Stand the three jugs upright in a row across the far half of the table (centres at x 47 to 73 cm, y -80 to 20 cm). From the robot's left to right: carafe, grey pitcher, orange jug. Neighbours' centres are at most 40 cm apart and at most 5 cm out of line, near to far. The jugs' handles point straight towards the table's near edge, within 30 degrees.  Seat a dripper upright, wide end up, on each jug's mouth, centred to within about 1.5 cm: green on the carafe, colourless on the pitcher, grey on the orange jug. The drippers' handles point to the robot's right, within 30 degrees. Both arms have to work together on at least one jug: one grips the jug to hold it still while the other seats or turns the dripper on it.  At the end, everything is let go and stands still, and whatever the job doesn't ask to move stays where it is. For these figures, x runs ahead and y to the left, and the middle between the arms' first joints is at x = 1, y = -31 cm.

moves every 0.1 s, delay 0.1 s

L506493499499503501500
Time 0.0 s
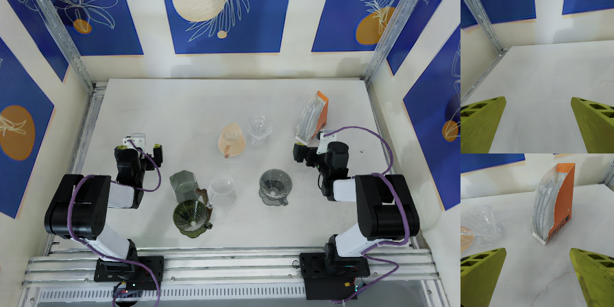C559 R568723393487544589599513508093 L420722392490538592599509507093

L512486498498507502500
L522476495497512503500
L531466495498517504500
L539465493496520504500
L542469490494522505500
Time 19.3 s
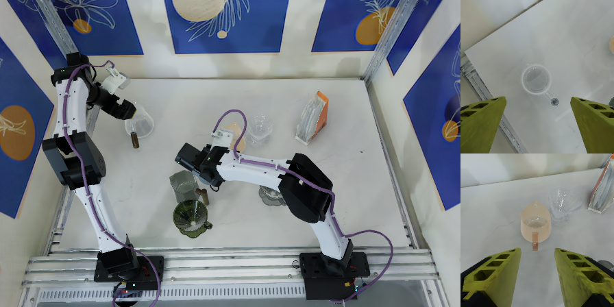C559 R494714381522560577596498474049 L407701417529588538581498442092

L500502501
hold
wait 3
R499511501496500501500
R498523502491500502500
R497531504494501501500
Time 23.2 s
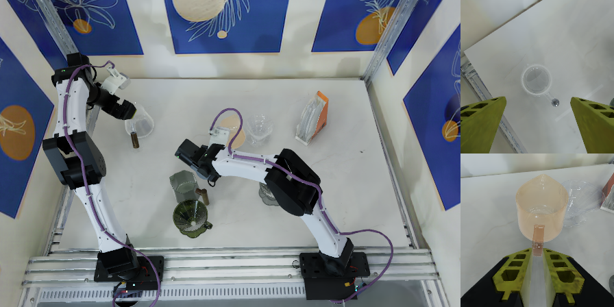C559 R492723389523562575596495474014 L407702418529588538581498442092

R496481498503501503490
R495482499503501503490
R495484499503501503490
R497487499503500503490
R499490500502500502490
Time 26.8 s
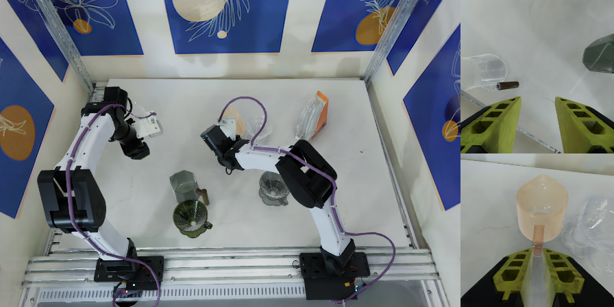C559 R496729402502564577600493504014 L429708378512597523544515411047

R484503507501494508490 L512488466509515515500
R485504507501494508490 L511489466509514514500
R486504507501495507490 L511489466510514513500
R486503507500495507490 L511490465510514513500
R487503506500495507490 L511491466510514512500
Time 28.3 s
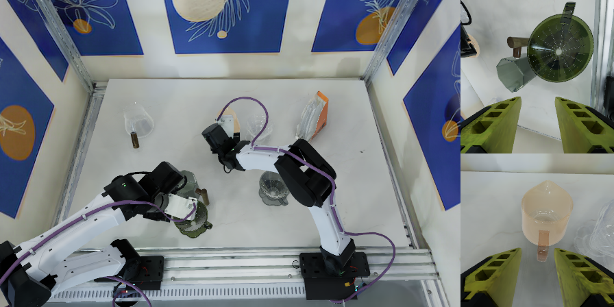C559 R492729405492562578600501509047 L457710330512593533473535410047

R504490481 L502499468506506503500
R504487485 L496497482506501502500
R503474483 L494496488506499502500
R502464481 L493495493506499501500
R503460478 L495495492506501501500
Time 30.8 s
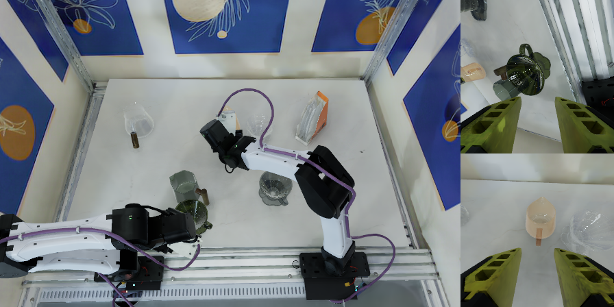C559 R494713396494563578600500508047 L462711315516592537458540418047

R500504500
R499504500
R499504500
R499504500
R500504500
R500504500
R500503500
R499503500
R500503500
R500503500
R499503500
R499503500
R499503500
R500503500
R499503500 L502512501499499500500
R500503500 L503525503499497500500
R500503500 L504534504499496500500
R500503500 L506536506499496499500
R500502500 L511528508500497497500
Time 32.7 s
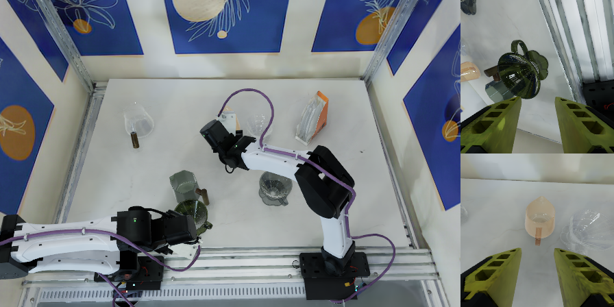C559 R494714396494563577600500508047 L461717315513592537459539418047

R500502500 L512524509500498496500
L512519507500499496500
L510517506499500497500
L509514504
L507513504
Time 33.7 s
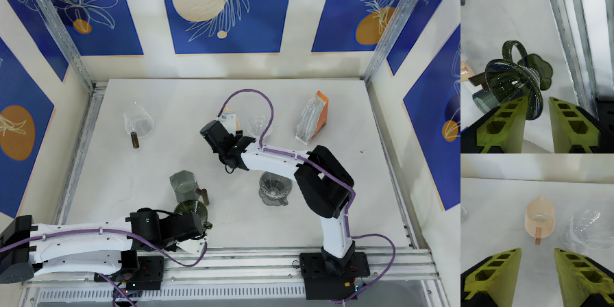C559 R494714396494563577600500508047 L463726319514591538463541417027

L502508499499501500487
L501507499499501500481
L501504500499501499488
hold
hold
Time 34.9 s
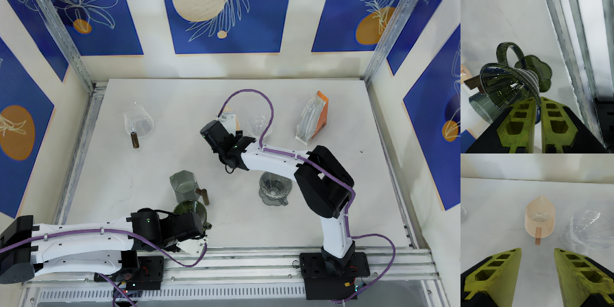C559 R494714396494563577600500508047 L463725318513592536460538417004

L501463493
L497476496501497499496
L494487498501497501496
L495489499
L499488500
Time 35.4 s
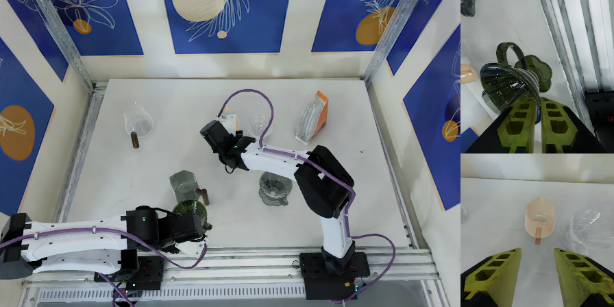C559 R494714396494563577600500508047 L464719316514593535461538416004

L501487501
L501488502502499498496
L500492503
L499496503
L499498503
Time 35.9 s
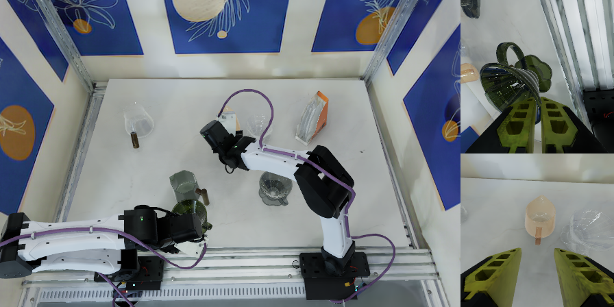C559 R494714396494563577600500508047 L464717315515592535462538416004

L500498503
L501498502
L501498501
hold
hold
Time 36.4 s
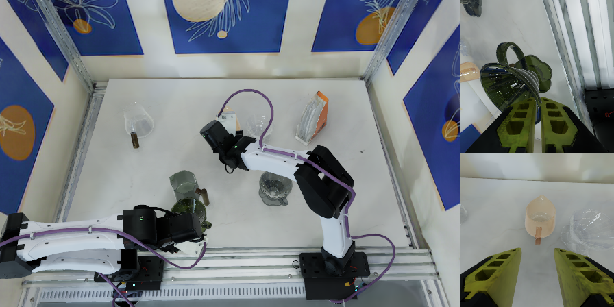C559 R494714396494563577600500508047 L464716316515592537462539416004

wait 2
L497487496500499501496
L493473492500497501496
L493475493
L486475500500495502496
L477475507500495504496
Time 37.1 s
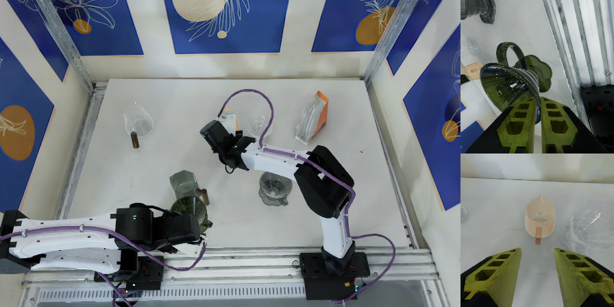C559 R494714396494563577600500508047 L465707314517591537464541416004

L475470510500495504496
R498499490501494501507 L473470518500495504496
R496498479501489502507 L472475524499497505496
R495495480501489502500 L478488518498500506496
R488477476504486506500 L482492516497503505496
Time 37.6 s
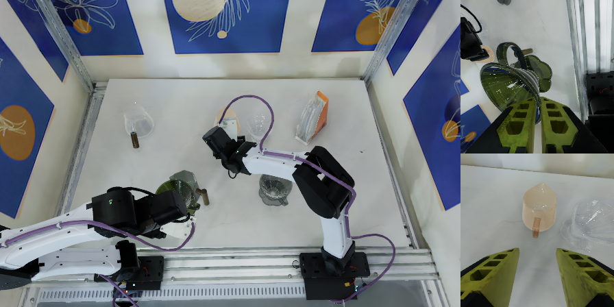C559 R496723391493567573599495514054 L455694323511590542476543413004

R482465473507482510500 L486494517496505504496
R483466465508479510500 L484491525496503502496
R482469462507477510500 L486491529496504501496
R480470462507476510500 L490494531496506501496
R480471462507476510500 L493495534496507500496
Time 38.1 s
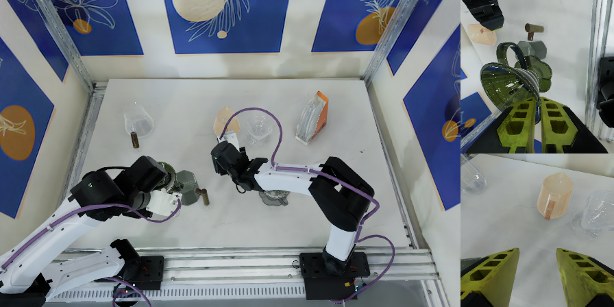C559 R494720379474565571594499534054 L446690332505591542480542412004

R480470461507475510500 L496497539497508498496
R480469461507475511500 L497496542499507497496
R480469460507475511500 L498497544500507496496
R480470459507475511500 L498497546501506495496
R480472458506475511500 L496497547502505495496
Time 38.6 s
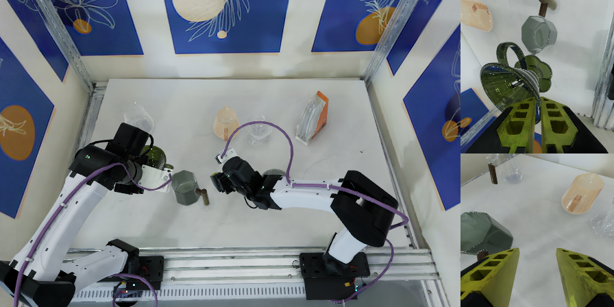C559 R490718361449561561578503562054 L437688347500593536481536408004

R481474458506475510500 L495498549502504495496
R482478459506475510500 L495499549502504495496
R483480459506476511500 L494500550502503495496
R485482465506479511500 L493501550502503495496
R485482470505481511500 L492502550503502495496
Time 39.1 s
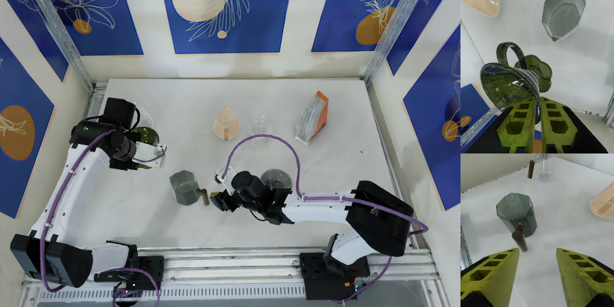C559 R488719347434558547561504579054 L432688362498593536484535408004

R486477482505487510500 L491503550503502495496
R487474489505491510500 L490504550503501495496
R489474494504495509500 L489504551502501495496
R491476496503496508500 L488506551502501495496
R493477496503497508500 L488507551502500495496
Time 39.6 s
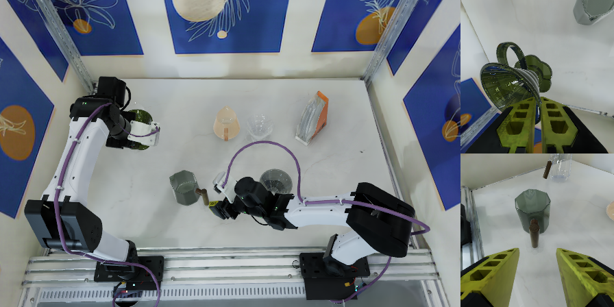C559 R486719342427555540551505586054 L425688378497593536488535407004

R493477496503497507500 L487509549502500495496
R494480497503498506500 L487510549502500495496
R496488498502498504500 L486511549502500495496
R498495500 L486512548502500495496
L487513544502500495496
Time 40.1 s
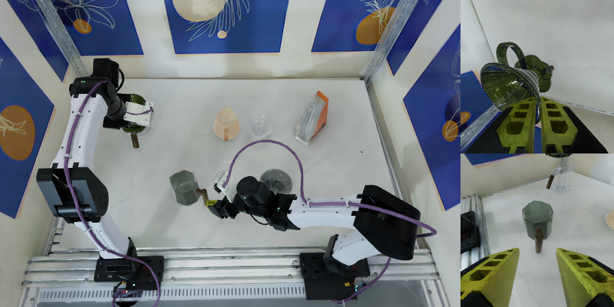C559 R484714341423550540548505587054 L418689395495593537493536407004

L491513534501501495496
L493513529501501495496
L494513525500501495496
L494513523500501495496
L495515520499501495496
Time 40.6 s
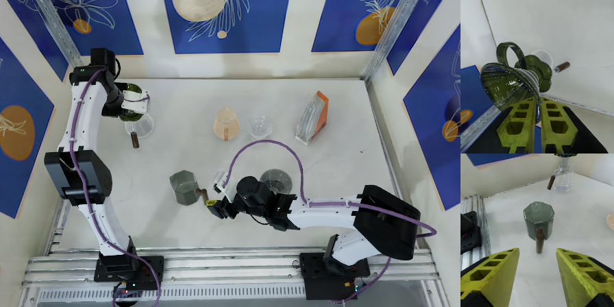C559 R484714341422549539548505588054 L413690408493592539496539408004

L496516514498502495496
L497516512498502495496
L498517510498502495496
L498518511498502495496
L497518512498502495496
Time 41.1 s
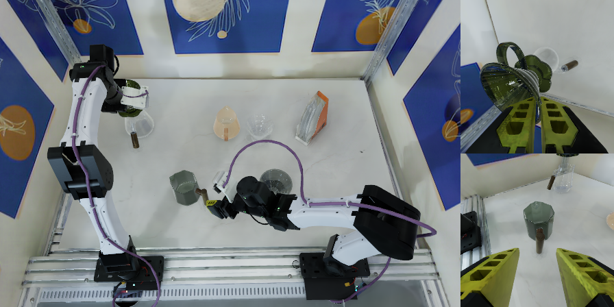C559 R484714341422549539548505588054 L412691411493592539497539408004

L497517512498501495496
L498516509498502495496
L499514506498502495496
L500514505498502495496
L500514505498502495496
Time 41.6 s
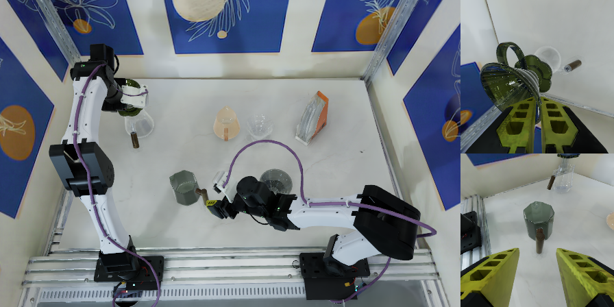C559 R484714341422549539548505588054 L411692413492592539497539408004

L500514504498502495496
L501513504498502496496
L502508503499502497496
L503503502
L502500502
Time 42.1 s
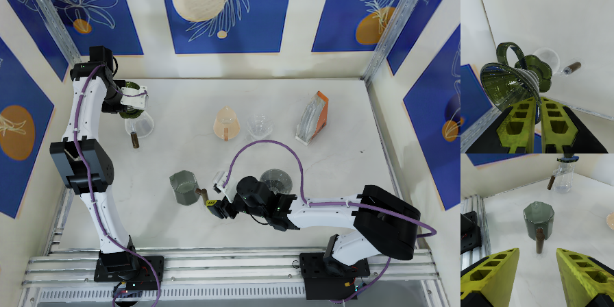C559 R484714341422549539548505588054 L411696413497593537498537407004

hold
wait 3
L499503500500500499496
L499506499
L499508499
L500511498
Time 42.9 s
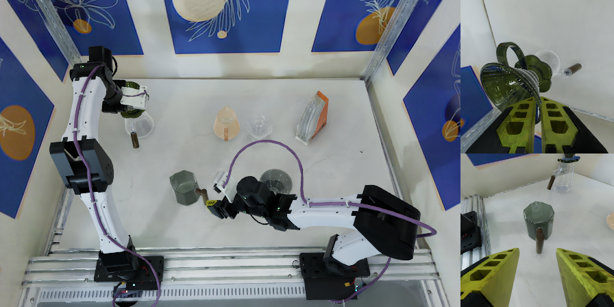C559 R484714341422549539548505588054 L411696414498593538498537407004

L501512497
L501508497
L501506497
L501504498
L501503497
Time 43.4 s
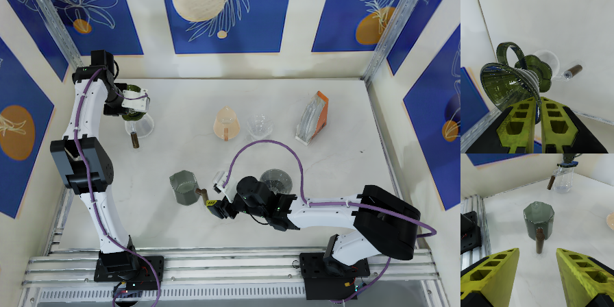C559 R484714341422549539548505588054 L411701414498593536498536407004

L501500496
L501500495
L501500494
L501500494
L501500493
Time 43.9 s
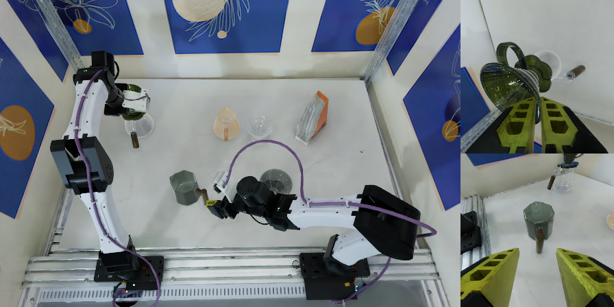C559 R484714341422549539548505588054 L410701415498592538497538408004

L502500493
L502500493
L501500494
L501499495
L501499496
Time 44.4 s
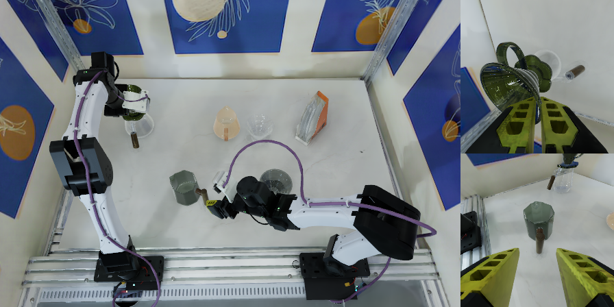C559 R484714341422549539548505588054 L411701414498592538497538408004

L501499497
L501499497
L501499497
L501499498
hold
hold
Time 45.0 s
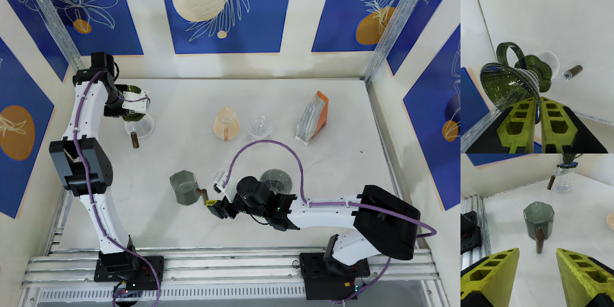C559 R484714341422549539548505588054 L411701414498593537497537407004

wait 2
R496510503 L500500501500500499540
R491520505 L500499501500500499540
R487530508499499500500 L500499501500500500529
R486536509 L499498504
R484527509 L498493502
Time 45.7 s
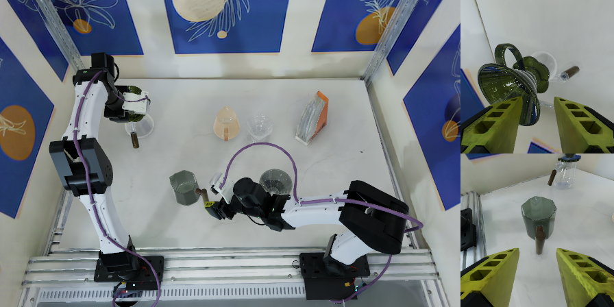C559 R481722342424552538548505588054 L411701412499593536497536407045

R482516510501498503500 L498487500
R480507510502498504500 L499475496
R479501511502499505500 L499465492
R482500510502499504500 L499456488
R486502508501499503500 L499455485
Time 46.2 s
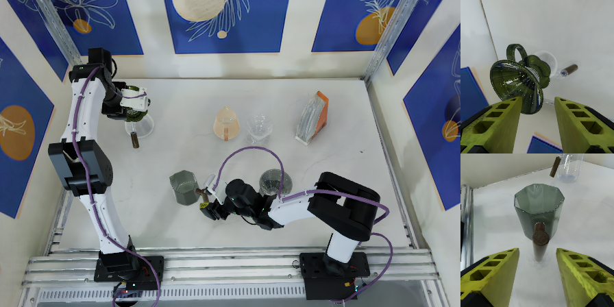C559 R477727344423552538547505588054 L411695412499593537497537407045

R490503506 L499465486
R491504506 L499482489
R491505506 L498499491496499500500
R492504505500500501493 L498504495497499500500
R494504504500500501493 L497502499
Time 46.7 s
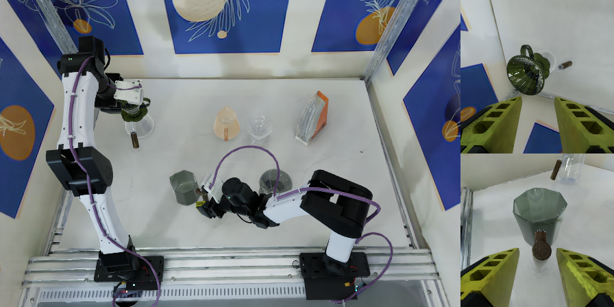C559 R474728346422550538546505588052 L412684408499593537497537407045

R495504504500500501487 L497501501
R495504504500500501491 L497501501
R495504503500500501483 L497501502
R496504503500500501487 L497501502
R496503504500500501467 L498501502
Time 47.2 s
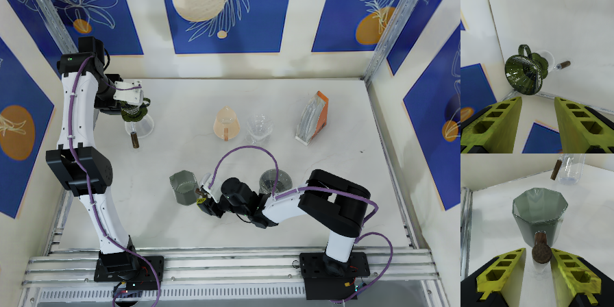C559 R473728346422550538546505588030 L411684407499593537498537407045

R497503503500500501473 L499501501
R498502502500500500482
R499501501500500500482
R500501500500500500482
hold
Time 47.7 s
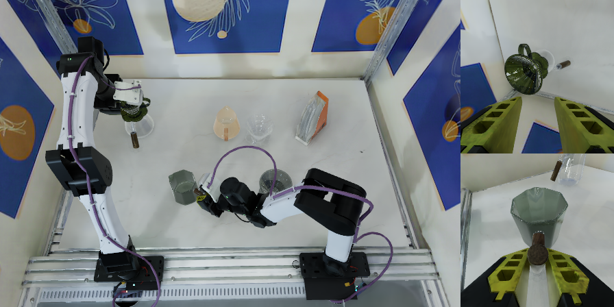C559 R472728347422549538546506589019 L411684407499593537498537407045

hold
R501497500
R502493499
R502486499
R502480499
R502480499
R501476500
R500473500
R499471501
R498469501501500503490
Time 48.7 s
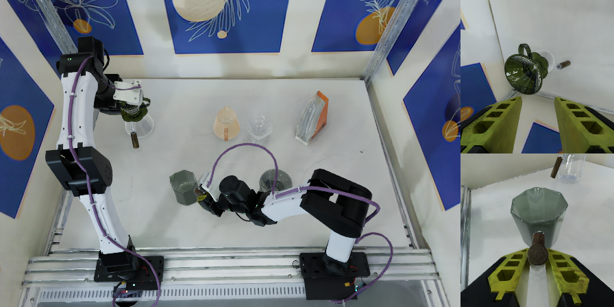C559 R474727346424553537546505588019 L411684407499593537498537407045

R497467502502500504490
R496465502502500505490
R495463502503500506490
R494464502503500507490
R494466502504500508490
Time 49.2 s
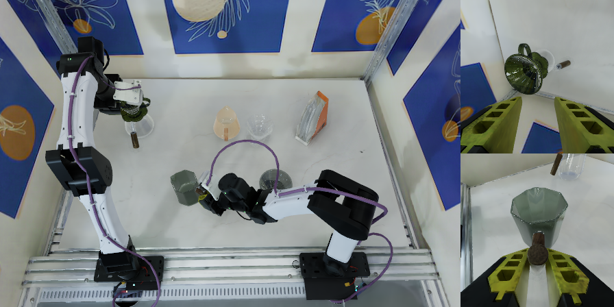C559 R474726346425556536547506588019 L411684407499593537498536407045

R494468502504500508490
R494469502504500508490
R494469502504500507490
R494469502504500507490
R494471502503500507490
R495479502503500506490
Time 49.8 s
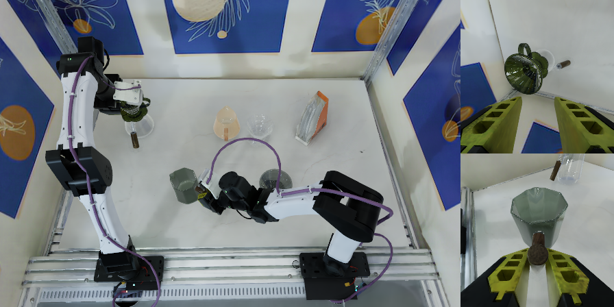C559 R474721346424553537547506588019 L411684407499593537498536407045

R497490501501500503490
R498499500
hold
hold
R493500512500507501490
R487500524500514501490
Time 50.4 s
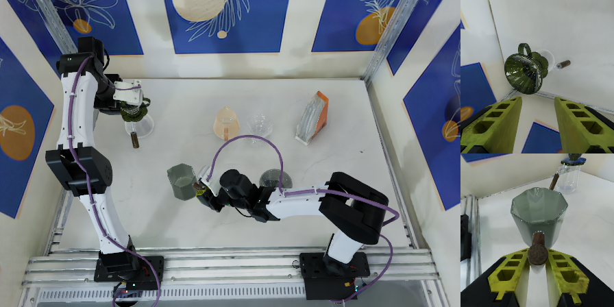C559 R473717347422550538546506588019 L411684407499593537498536407045

R481502536500520500490
R483510543499525498490
R486516543498527496490
R489520541498527495490
R491522540497527494490
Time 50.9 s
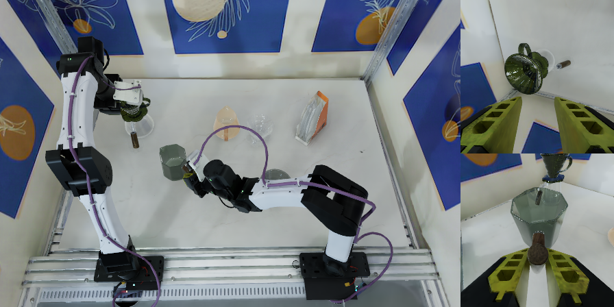C559 R463712361429545554563508577019 L411684407499593537498537407045

R493524540497527494490
R496525541497527493490
R498526541497527493490
R501528542497526492490
R504530543497526492490
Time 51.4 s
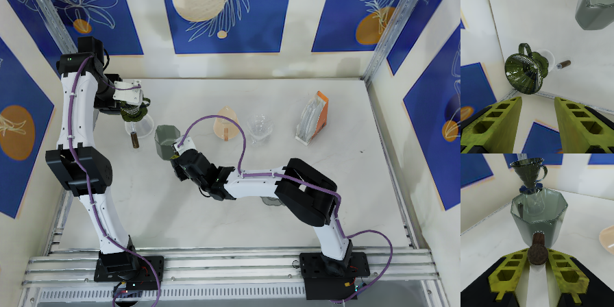C559 R454711376444544570581510558019 L411684407498593537498537407045

R507532544497526491490
R510534546496526490490
R515535547496526490490
R518536545496525490490
R521537538496522489490
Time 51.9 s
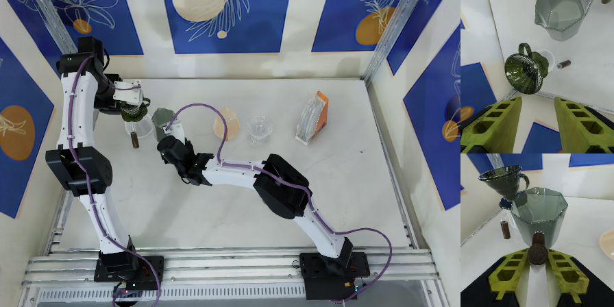C559 R447712394462544581593513536019 L411684407498593537498537407045

R521538532496520489490
R522539526496517488490
R521538522497516488490
R522540517497514488490
R522542514497512489490
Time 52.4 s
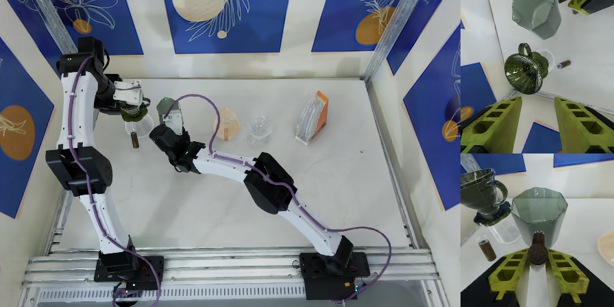C559 R446715405474545585597513523019 L411684408498593537498537407045

R522544509497510489490
R521544506497509489490
R520541504498508490490
R519539504498508490490
R519536504499508491490
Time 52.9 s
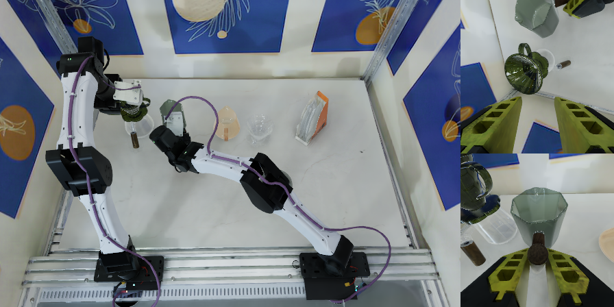C559 R447720406477547585597512520019 L411684408498593537498537407045

R519536503499508491490
R519534504499507491490
R519532503499507491490
R518532503499507491490
R518532503499507491490
R519532503499507491490
R518532504499507491490
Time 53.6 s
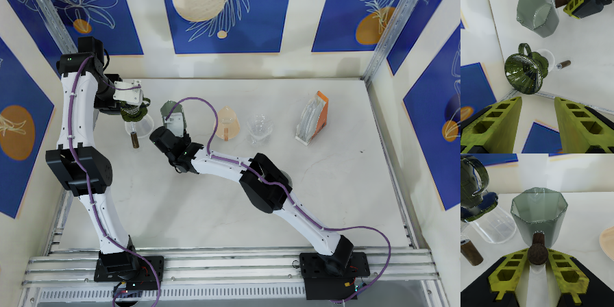C559 R448722406478548585598511519019 L411684408498593537498537407045

R517529503499506492536
R515522502499505493536
R511512501499503496528
R506512498498501496500
R503513496497500497500
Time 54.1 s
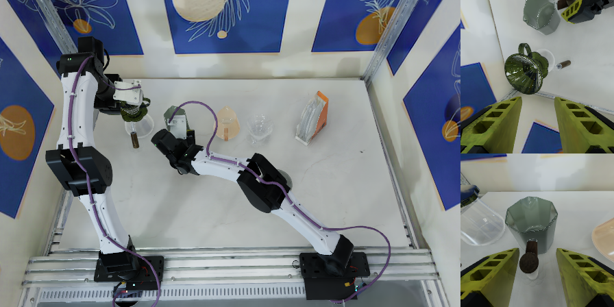C559 R452726408486547587599506513054 L411684408498593537498537407045

R501511496497499497500
R501509492497499497500
R502506489497498497500
R503501483498498497500
R502490480
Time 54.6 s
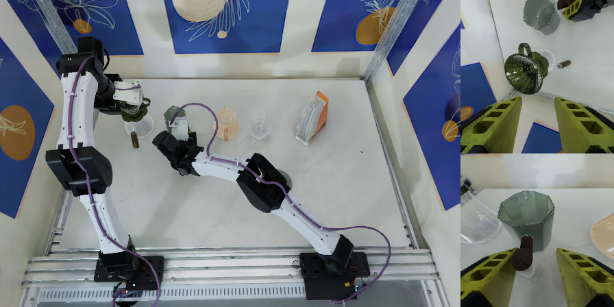C559 R453730407487549586599504512054 L411684408498593537498537407045

R500466477
R496442472502499505500
R493425474504499506500
R493432482504499506500
R497440486503500505500
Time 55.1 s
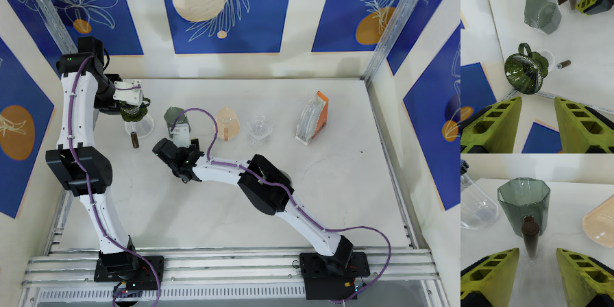C559 R454724399488550586599502513054 L411684408498593537498537407045

R500460491
R501469492
R498469493
R496467494501499503500
R496466494502499503500
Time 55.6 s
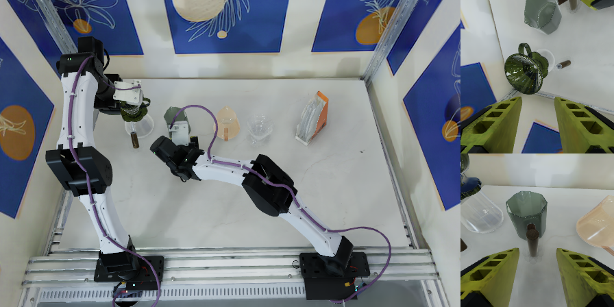C559 R456723398489551585599501512054 L411684408498593537498537407045

R495466494502498504500
R494466495503498504500
R494471497502499504500
R496485499
hold
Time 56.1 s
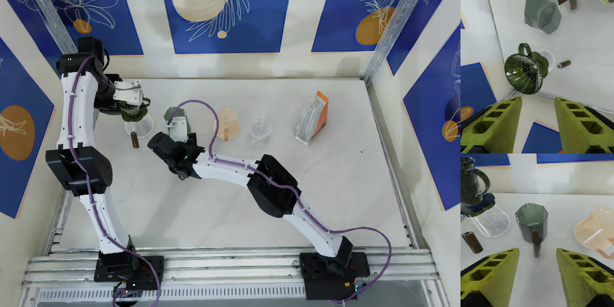C559 R454712397486548586599506513054 L411684408498593537498537407045

R502509500
R502510500
R501509500
R501508501
R501508501
